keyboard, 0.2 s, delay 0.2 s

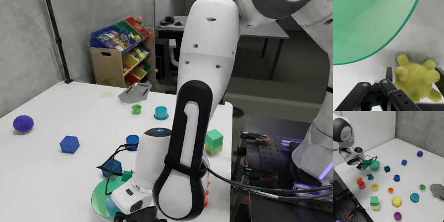R -83 625 268, -19 93 -32, 98 18 -6, 58. Camera 659, 0 55 83, 100 0 0

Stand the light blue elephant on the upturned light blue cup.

> d1 r3 w1 z10
